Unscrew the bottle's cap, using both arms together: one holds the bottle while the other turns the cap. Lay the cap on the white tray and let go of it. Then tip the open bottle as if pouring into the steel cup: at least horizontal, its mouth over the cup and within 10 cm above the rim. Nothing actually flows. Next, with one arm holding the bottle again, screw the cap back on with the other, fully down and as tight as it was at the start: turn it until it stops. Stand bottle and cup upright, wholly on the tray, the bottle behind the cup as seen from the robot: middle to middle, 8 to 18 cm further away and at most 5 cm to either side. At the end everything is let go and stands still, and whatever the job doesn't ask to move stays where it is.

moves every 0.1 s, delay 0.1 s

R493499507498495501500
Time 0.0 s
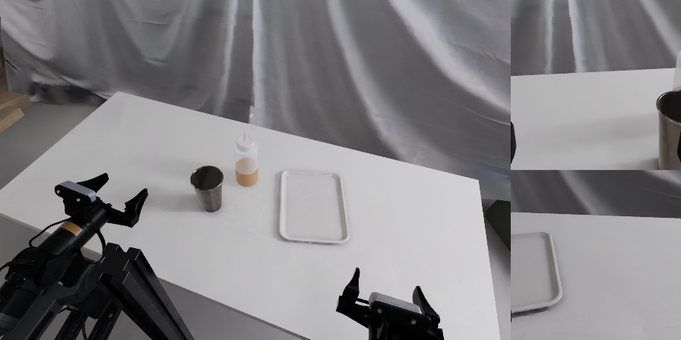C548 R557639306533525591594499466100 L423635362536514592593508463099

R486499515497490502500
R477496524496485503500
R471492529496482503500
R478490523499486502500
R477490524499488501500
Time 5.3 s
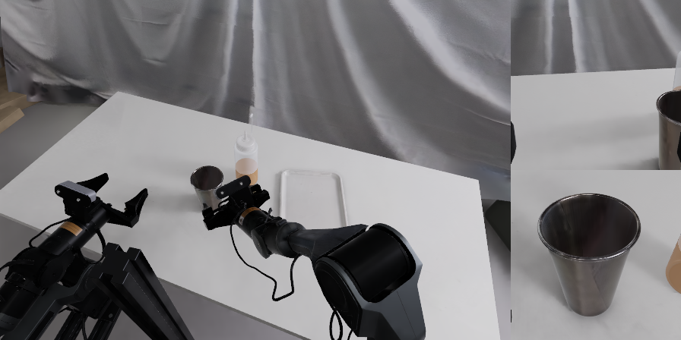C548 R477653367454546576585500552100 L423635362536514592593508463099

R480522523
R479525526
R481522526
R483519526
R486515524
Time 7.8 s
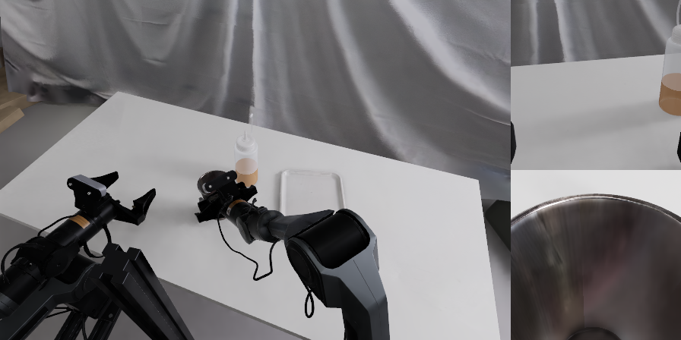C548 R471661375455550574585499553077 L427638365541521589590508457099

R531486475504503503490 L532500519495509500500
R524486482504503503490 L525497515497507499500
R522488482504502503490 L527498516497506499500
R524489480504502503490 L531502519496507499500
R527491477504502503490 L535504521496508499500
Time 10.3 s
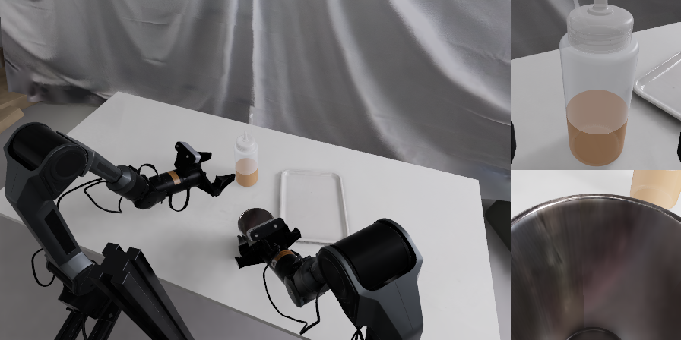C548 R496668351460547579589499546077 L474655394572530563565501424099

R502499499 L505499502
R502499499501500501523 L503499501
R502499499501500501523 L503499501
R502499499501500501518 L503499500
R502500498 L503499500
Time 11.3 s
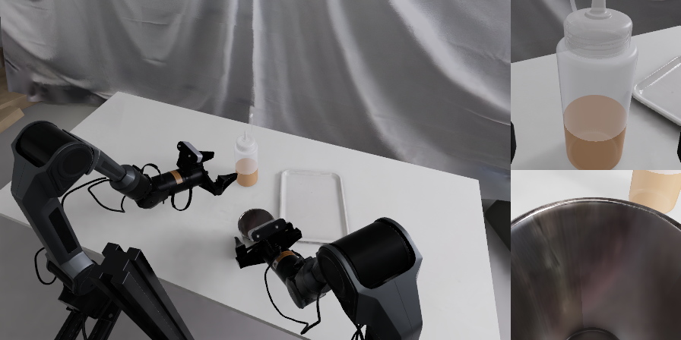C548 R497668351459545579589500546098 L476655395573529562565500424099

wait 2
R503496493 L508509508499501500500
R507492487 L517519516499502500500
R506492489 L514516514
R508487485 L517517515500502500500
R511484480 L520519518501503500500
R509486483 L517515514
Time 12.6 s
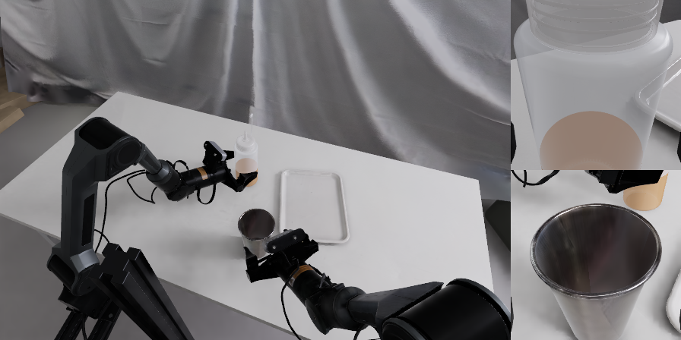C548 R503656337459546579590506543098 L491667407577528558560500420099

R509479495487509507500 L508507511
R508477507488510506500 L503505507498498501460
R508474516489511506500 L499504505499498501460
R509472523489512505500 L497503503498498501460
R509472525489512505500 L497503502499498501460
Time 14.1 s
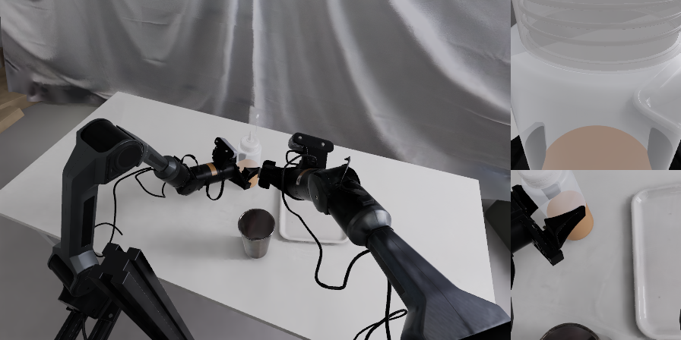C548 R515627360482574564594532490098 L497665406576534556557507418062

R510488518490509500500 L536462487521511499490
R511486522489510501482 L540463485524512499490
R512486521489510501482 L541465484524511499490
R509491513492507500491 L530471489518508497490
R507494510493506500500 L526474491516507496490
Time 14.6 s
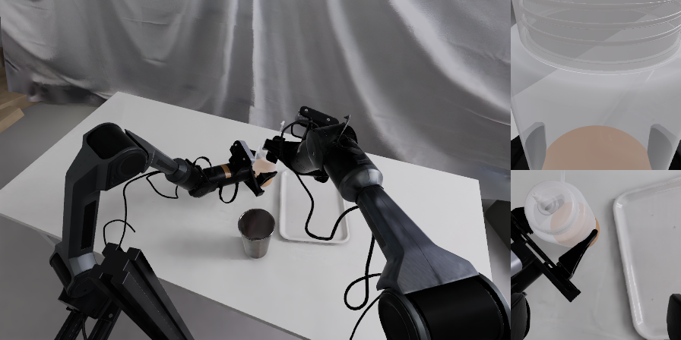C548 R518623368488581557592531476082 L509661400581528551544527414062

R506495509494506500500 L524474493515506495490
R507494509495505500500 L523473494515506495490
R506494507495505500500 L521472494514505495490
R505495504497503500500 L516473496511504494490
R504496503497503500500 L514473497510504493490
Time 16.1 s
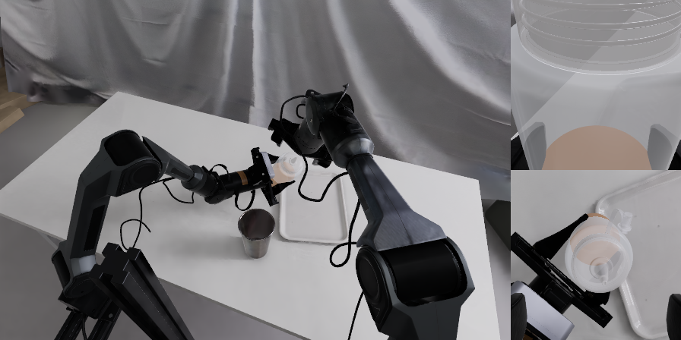C548 R522622375493587549588528462082 L521660393586523545531546417062

R501497499 L506475502506501493490
L505478501505501494490
L502485501503501496490
L501490500502500497490
L500492500
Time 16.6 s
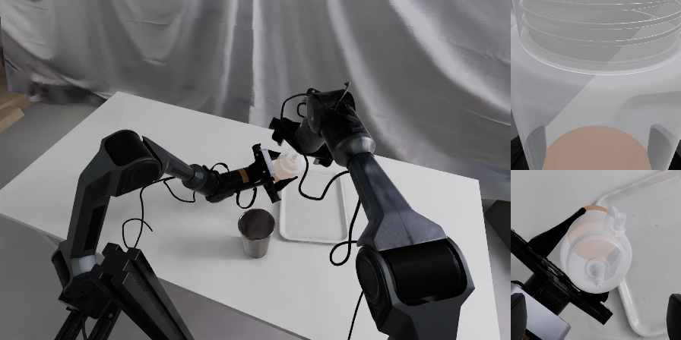C548 R522621374493587548588528462082 L522656394588517545532548418062

L500495500
L500498500
hold
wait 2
R499511507
R497522513
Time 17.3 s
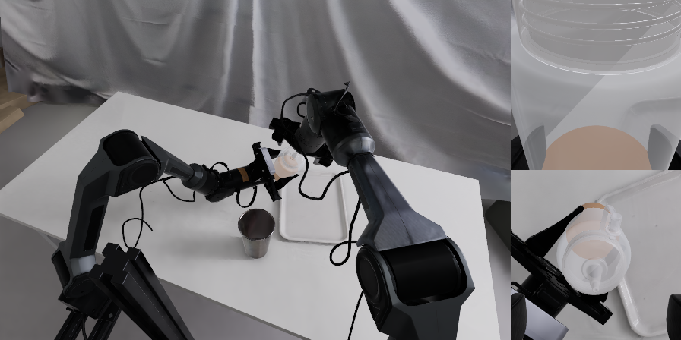C548 R522621375493587548588528461082 L522654394588515545533548419062

R496529518
R496532518500500501500
R497528515
R497524513
R497519510501499501500
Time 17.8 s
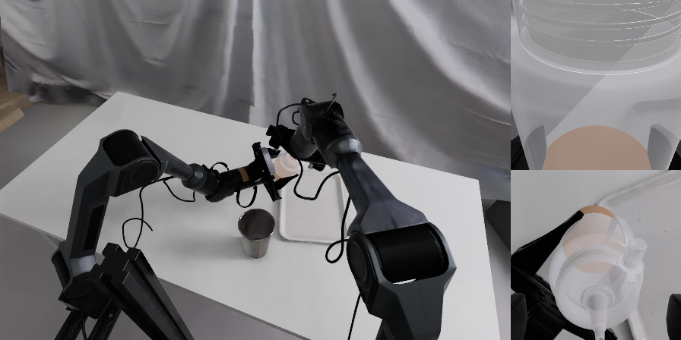C548 R521632381493588548588528462082 L522654394588515545533548419062

R497515508
R498510505501500501460
R499506503501500501460
R499504501500500501460
R498503500500500501460
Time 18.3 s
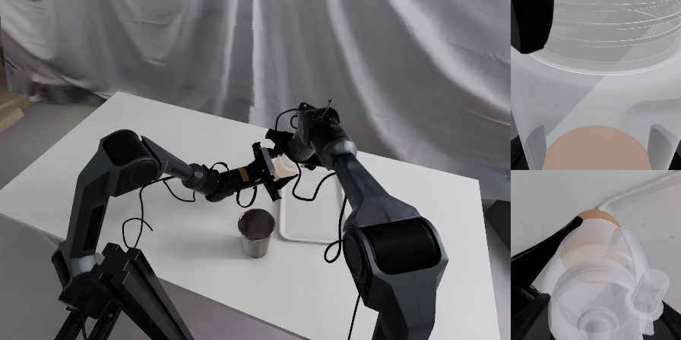C548 R520636383493587548588528462052 L522654394588515545533548419062

R498503500500500501460
R498503500500500501460
R499503500501488494490
R499503500502477488490
R499502500504460477490
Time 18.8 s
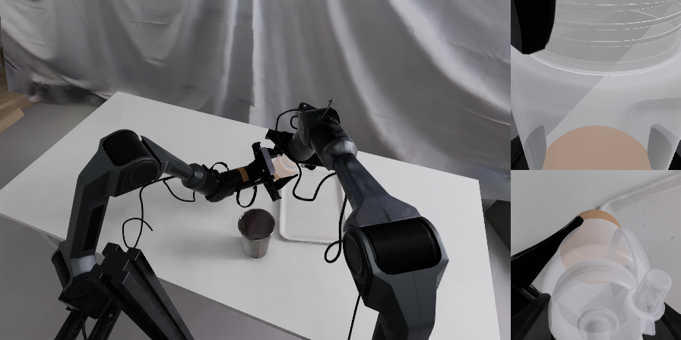C548 R520636383492587548590527466052 L522654394588515546534548419062

R499502499505448469490
R499502499506440464490
R499501499506438463490
R499501499506437463490
R499501499506437462490
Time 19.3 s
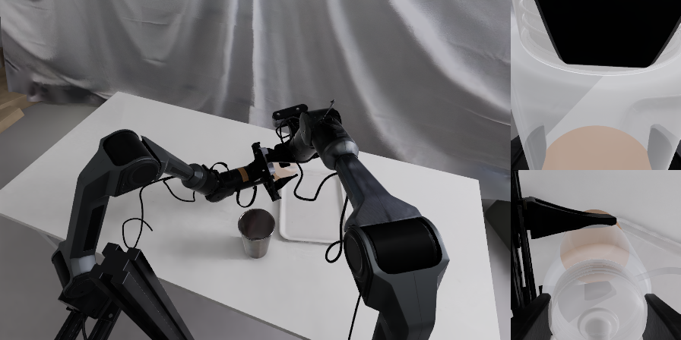C548 R520636383492587549592487537052 L522654394588515546534548419062

R499501499506443466490
R499501499505448469490
R499497497504462477490
R500493495502473484490
R501486491501485491490 L500497500
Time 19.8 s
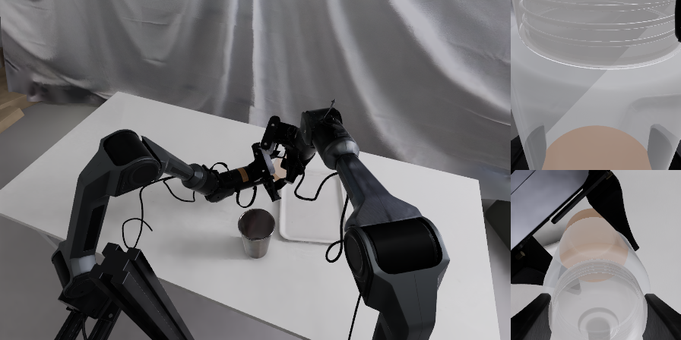C548 R520635383492586550534455583052 L522655394588516546533548419062

R502480487500492495490 L500497500
R502477486500497498490
R502476486
R501482490 L499502502
R500487493 L499502502
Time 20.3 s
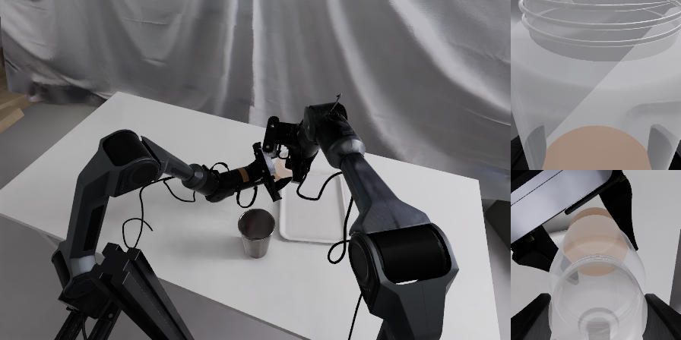C548 R521630380493587549523454586052 L523654394588514545533548419062

R500491496 L499502502
R500491497 L499502502
R499491498 L499502502
R499491498 L499502502
R499492498 L499502501
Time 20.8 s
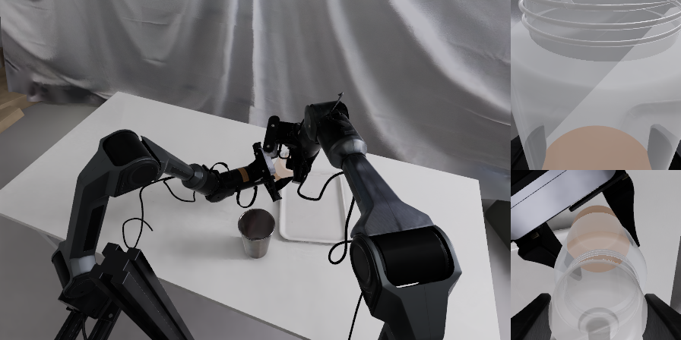C548 R521629379493587549523454586052 L523654394588514545533548419062

R499494499
R499497499
hold
hold
hold
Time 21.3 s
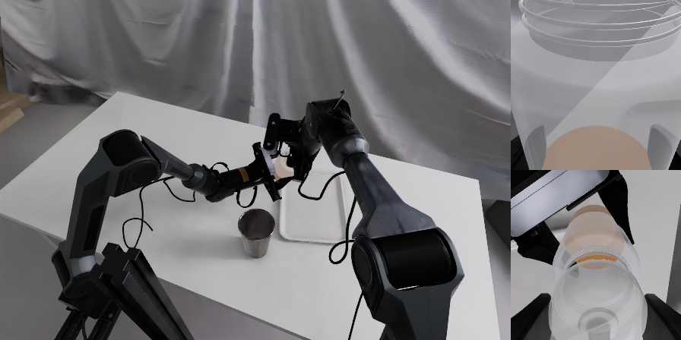C548 R521628379493587549524453585052 L522654394588515545533548419062

hold
R513500492497501499490 L492500502
R526500484495502499490 L485500504501501502490
R525501484495502499490 L485500503
R525513483493502500490 L483500501502502502490
R524525482490502500490 L482500498502502502490
R527532480488502500490 L479499498502502501490
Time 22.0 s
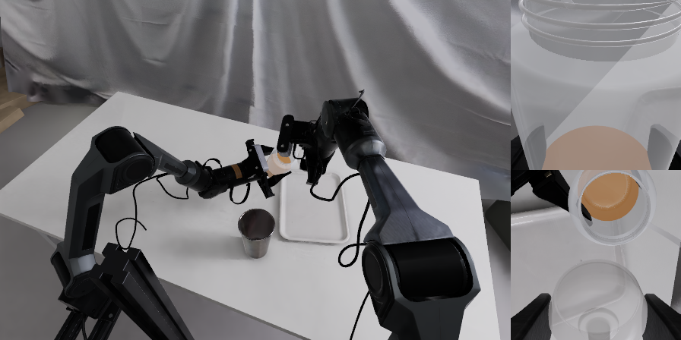C548 R529628374495589545525457587052 L517654397587516546533550420062

R520524485491501500490 L485498497
R514528490492500501490 L484498496502503501490
R510535494492499501490 L481498494502503502490
R510544495490499501490 L477498494502503502490
R508539498492499501490 L482499494502503501490
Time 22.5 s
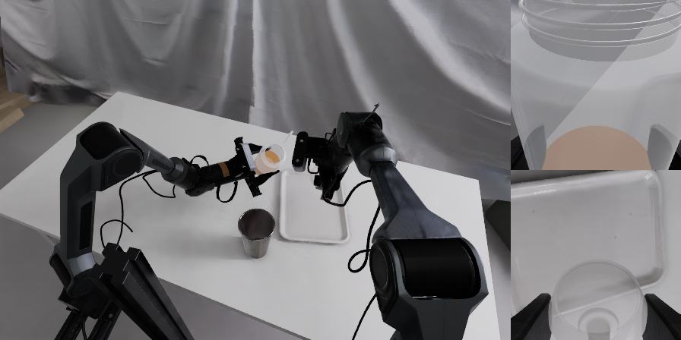C548 R536638368495594534525468591052 L509653397587517546531553421062

R507541499493499501490 L482498492502503501490
R506544500493499501490 L481497489502504502490
R506549500492499501490 L478497488502504503490
R505541500493500501490 L483499489501503502490
R504541501493501500490 L484498486501504503490
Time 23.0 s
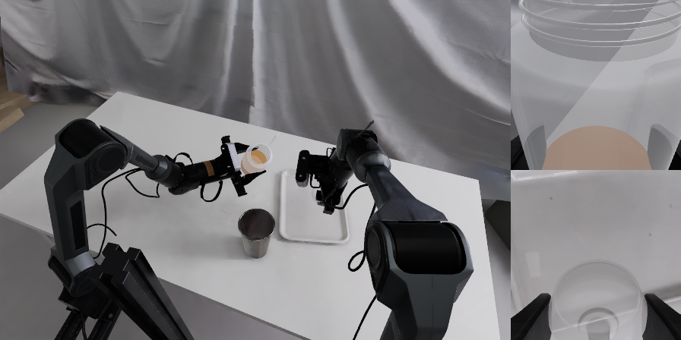C548 R539653368494597525524477595052 L500651396587519545528556422062

R502543502493501500490 L484498483501504503490
R502549502491501500490 L481497481502505504490
R502540501493501500490 L486500484501504503490
R498536509491505499490 L488497478501504505490
R495532517490508498490 L490495474502505506490
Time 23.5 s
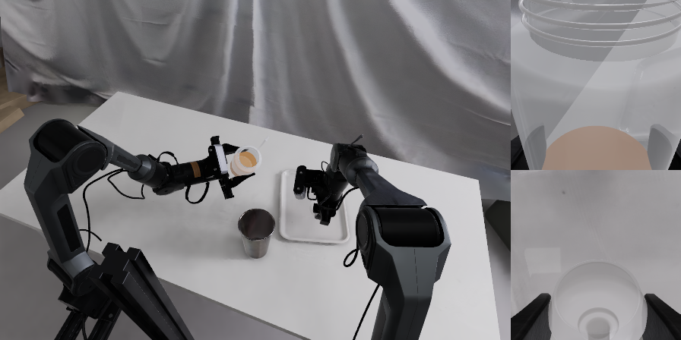C548 R539669369494599515524487596052 L493648391588521542523559423062

R494529516490509497490 L491495474502505507490
R493525510490508497490 L496497474502504507490
R494519506492507497490 L499498476501504507490
R496515505494506497490 L501498478501503506490
R497513504495505497490 L501499482500503505490
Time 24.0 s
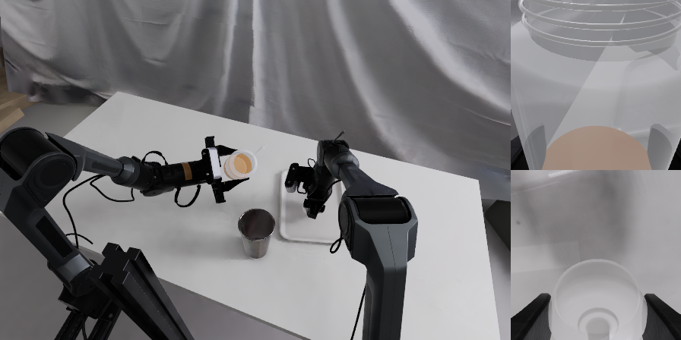C548 R537677376498600506534495594052 L490643383588524540516564425062

R499510501496503497490 L501503487499502504490
R500511499496502498490 L500504489499502504490
R501512497497501499490 L500505489499502504490
R501513497 L500504488499502504490
R501513497 L501503487499502504490
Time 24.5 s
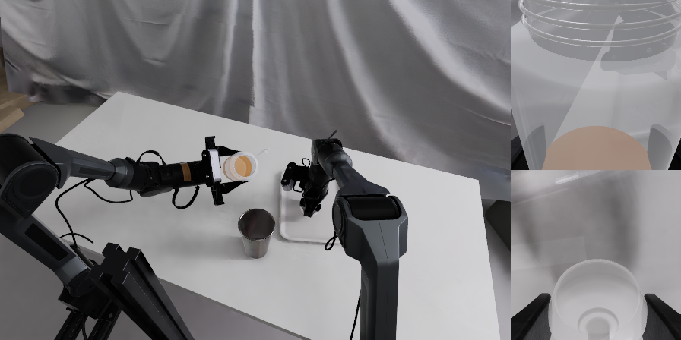C548 R536679377500600504537497593052 L491640380588527539513567427062

R501515497 L501503487499502504490
R501514497 L500504489499502504490
R501513497 L500506492498502503490
R501511496 L500507494498501503490
R502510496 L500507494498501502490
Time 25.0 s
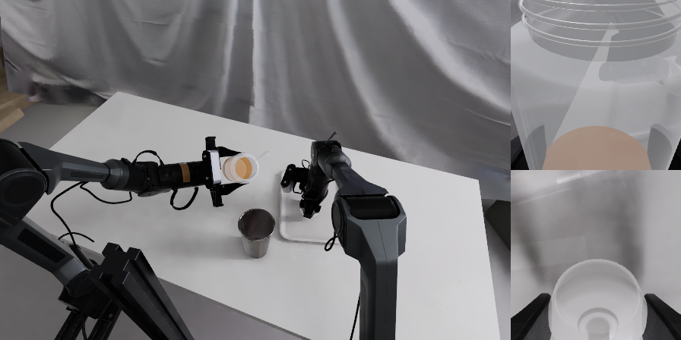C548 R536681377500600503537497593052 L491639377588528539510568427062

R502509496 L500507495
R501509496 L500507496
R501508497 L500505497
R501505498 L500504498
R501502499 L500503498
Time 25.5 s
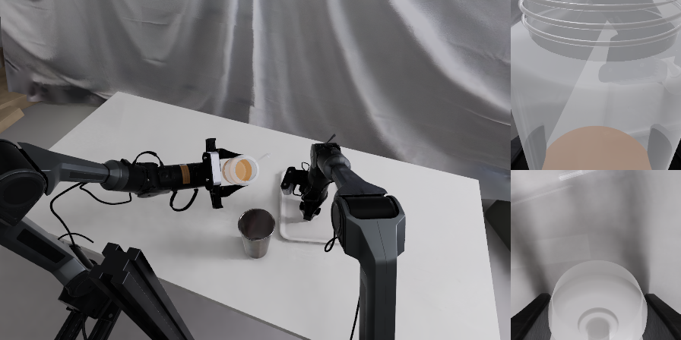C548 R536683376500600502537498593052 L491640376588530538509567426062

R501502499 L500503499
L500502499
hold
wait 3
R500501499500500500531
R500501500500500500531
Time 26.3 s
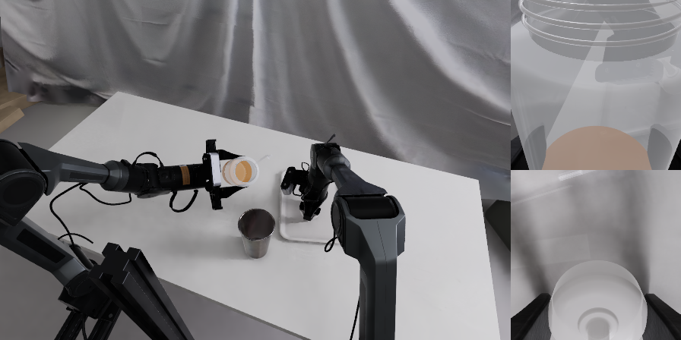C548 R536683376500600502537498593054 L491640376588530537509567426062

R500500500500500500525 L501498499505500502490
R499496501500500500506 L502496497511501503490
R499489502502500500500 L502494495518501505490
R499482502503500500500 L501490496522500506490
R499475502505500500500 L500488498524500506490
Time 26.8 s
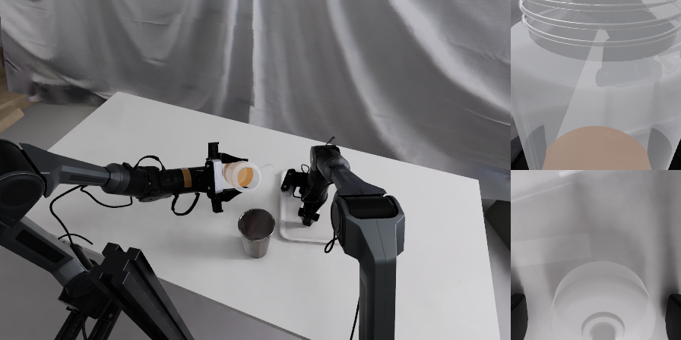C548 R536684376501600501537498593080 L492641374587530539503575434062

R499469502506500501500 L499488499525499506490
R499469502506500501500 L498490501523499506490
R499472501505500501500 L498490502521499505490
R499476500504500501500 L499489502518499503490
R499480500504500500500 L500488502517499502490
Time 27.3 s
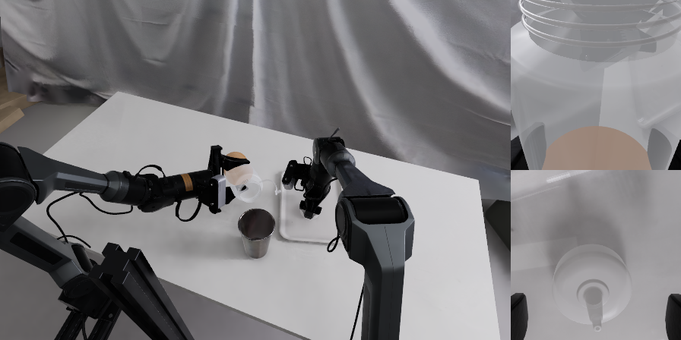C548 R536675377500600508537492593080 L492640373585527546492592460062

R498483499503500500500 L500489501515499501490
R499484500 L500490502514499501490
R499485500502500501500 L499491502513499501490
R499487500 L500491502517498503490
R499489500 L500492501521498505490
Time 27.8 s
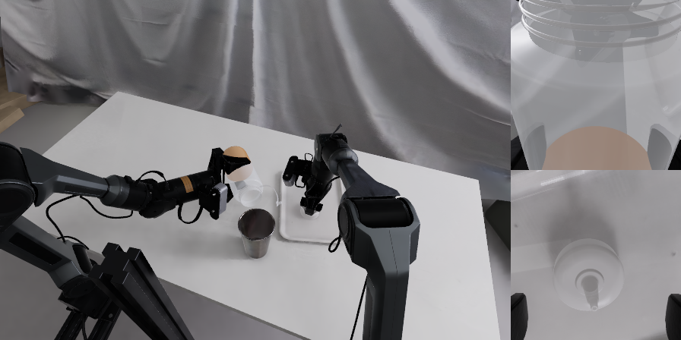C548 R536671377500599511537490592080 L492638373584521550488597479062

R498491499 L500492501524497506490
R498493499 L499493502524496506490
R498493499 L499492502522496506490
R499495499 L499492502520496505490
R499497499 L499493502513497503490
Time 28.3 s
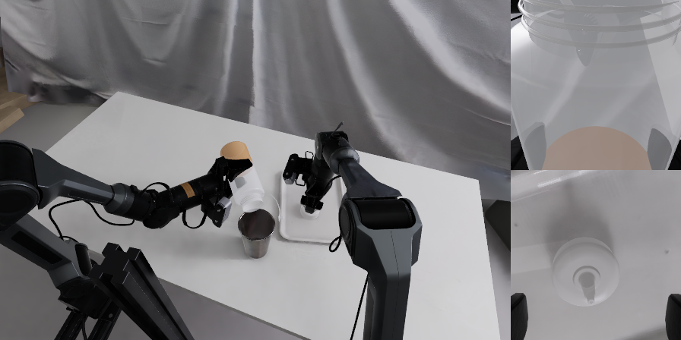C548 R536669377500599512537489592080 L492636372581513557478597508062

R499498500 L499495502507498501490
L499496503503498499490
L500497502
L500496502
L499496502
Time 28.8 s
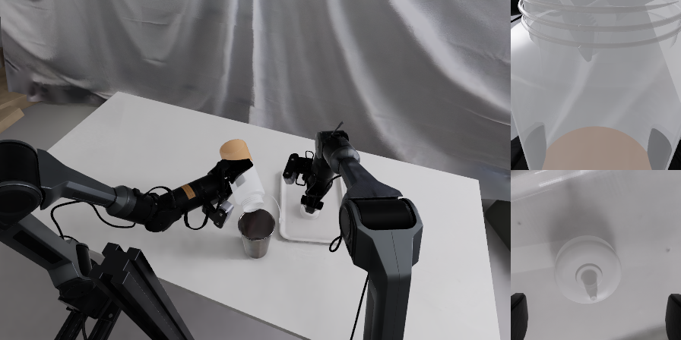C548 R536668376500599512537489592080 L492636372580511559476596515062

L499497501
L500498501
hold
hold
hold
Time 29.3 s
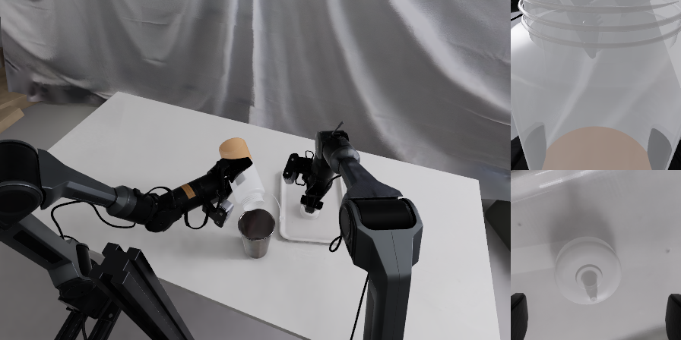C548 R536668377500599512537489592080 L492635373580509560477596516062

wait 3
R500514500498500500500 L500501500494501498490
R500527500495500499500 L500502501488503496490
R499536499493500499500 L500503500482504493490
R500537498493500499500 L501501500481504493490
R500528499495500499500 L501498499485503494490
R500521500496500500500 L502496500484503493490
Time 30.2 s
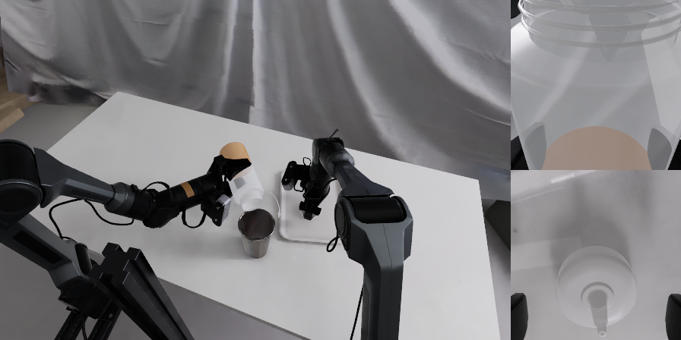C548 R536677376500600505537495593080 L491638373582516556483598498062

R500519501497500500500 L501495500482503493490
R500515501 L501495500486502494490
R500511500 L501495500485501494490
R500507500 L501496501483501493490
R500505500 L500496501479501492490
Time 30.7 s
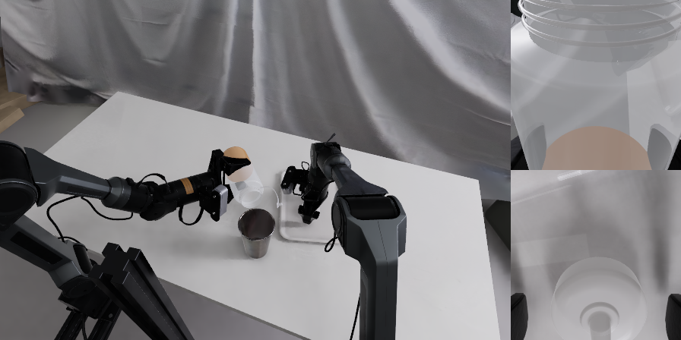C548 R536682376500600502537498593080 L492638373584522550491596473062

R500505500 L500496500478501492490
R500505500 L500497501477500492490
R500504500 L500498502477499492490
R500503500 L499500505478499493490
L498501506479499493490
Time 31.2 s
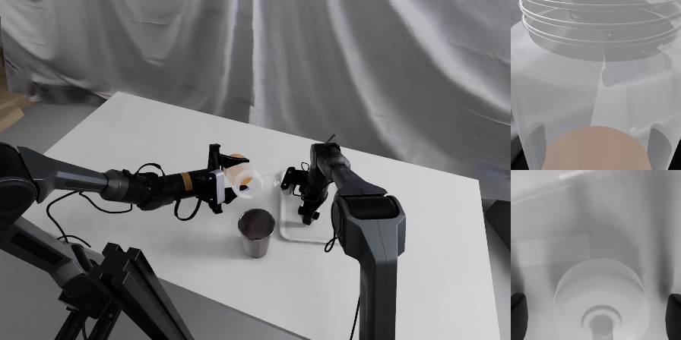C548 R536683376500600502537498593080 L492639372586527543500585447062

L498501506485499495490
L498504506486499497490
L498504507487499497490
L499502507488499496490
L499500505492499497490
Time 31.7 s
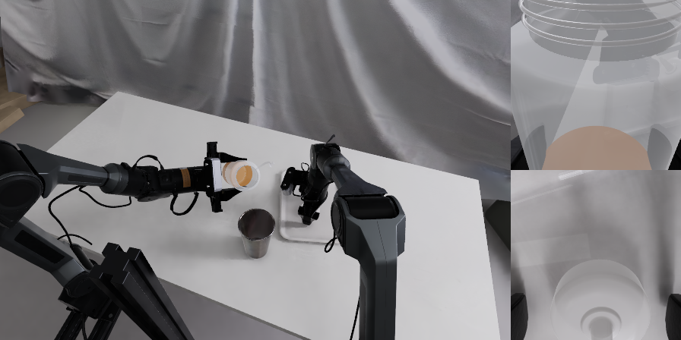C548 R536683376500600502537498593080 L491641374588530538506570429062

L500498504496499498490
L500497503
L500497503
L500498503
L500498504
L500498503
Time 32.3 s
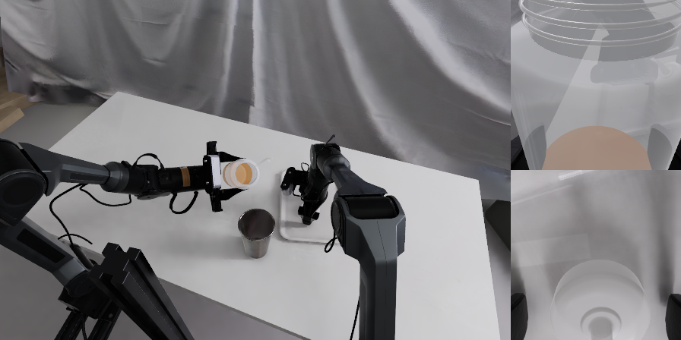C548 R536683376500600502537498593080 L491641375588531537508566426062

L500499502
hold
hold
hold
R500500500500500500460
R500500500500500500460
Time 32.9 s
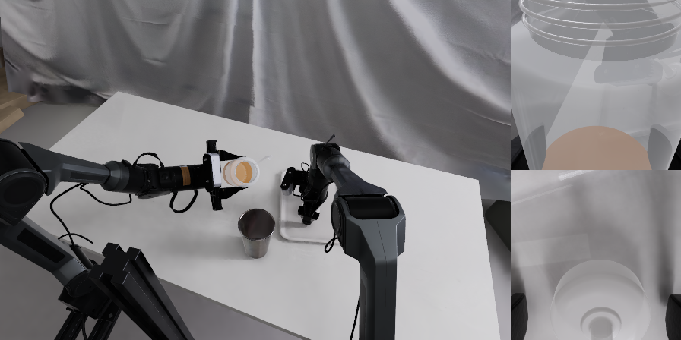C548 R536683376500600502537498593074 L491641375588530537509566426062

R500500500500500500460
R500500500500500500460
R500500500500500500460
R500500500500500500460
R499486500501500500490
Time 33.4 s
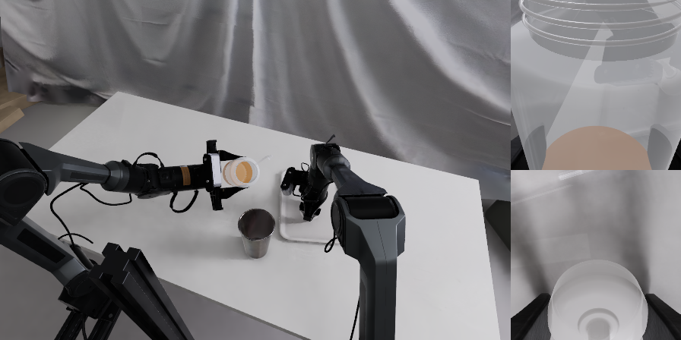C548 R536683376500600502537498593052 L491641375588530537509566426062

R499472500502500500490
R498458500506499501490
R496449500509499501490
R494451499510499502490
R493455496510498502490
R493457494510498502490
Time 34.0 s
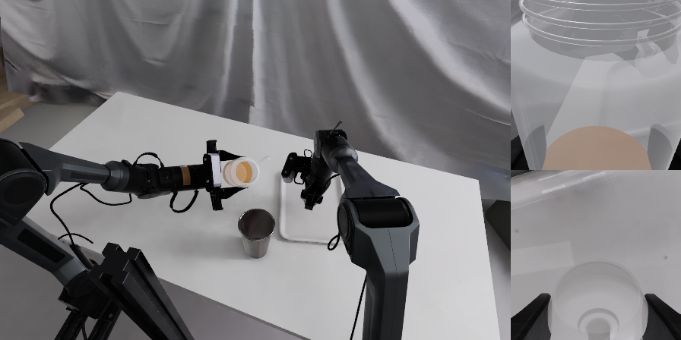C548 R535667377499599512537489592052 L491641375588530537509566426062

R493457495510497502490
R492455497512497502490 L506503508499500500490
R492454497512497502490 L513506515498500499490
R492455496512497502490 L517508520496500498490
R492456496512497502490 L522509523496500496490
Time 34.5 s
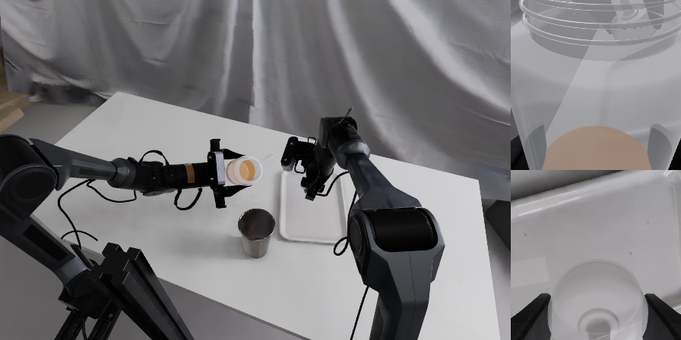C548 R532648376496596528535475590052 L494643379587532537508565424062

R493456495512497503490 L525509526495499494490
R493456495513497503490 L528509529495499493490
R495470496509498502490 L518504520496499494490
R495475497508498501490 L520506516496499494490
R495476497507498501490 L526510515496500493490
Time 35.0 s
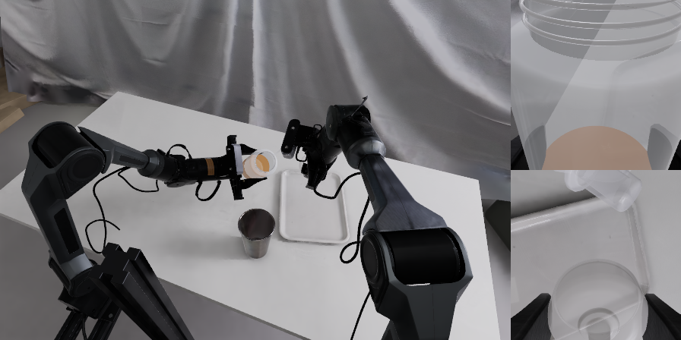C548 R530634375492591541534464587052 L503649388589530535511560421062

R495472496508498501490 L533514517495500493490
R496478497506499501490 L524508510496500494490
R498487498504499501490 L527503502496500494490
R498493499 L531499498497500494490
R499495499 L534498497497499494490
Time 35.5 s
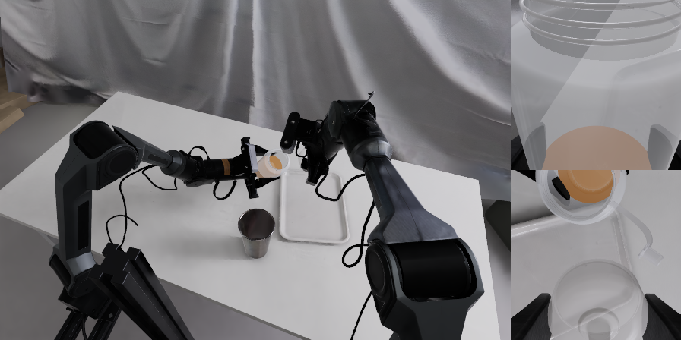C548 R529627375491588547534459585052 L514655394590527534514555418062

R499495499 L530499496497499495490
R500495499 L518499498497499496490
R500497499 L514497497498499497490
L512494497498498498490
L513492496498498498490
